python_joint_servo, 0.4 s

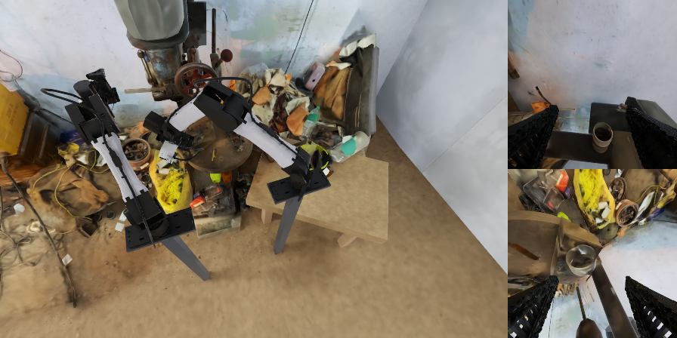R joints 50 145 101 -21 24 -99, 404 138 418, 56 3 -83, 48 80 35, 92. L joints 15 156 110 42 27 -91, 696 346 565, 98 -21 -6, 7 5 100, 93. Camera -341 49 1240, 51 -18 -84, -33 -94 0
right.servo_j([0.878, 2.538, 1.758, -0.358, 0.422, -1.728])
right.gripper.move(0.092)
left.servo_j([0.258, 2.720, 1.928, 0.729, 0.470, -1.596])
left.gripper.move(0.093)

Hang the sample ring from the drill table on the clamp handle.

right.servo_j([0.877, 2.612, 1.863, -0.477, 0.464, -1.739])
right.gripper.move(0.093)
left.servo_j([0.358, 2.669, 1.835, 0.756, 0.456, -1.544])
left.gripper.move(0.094)
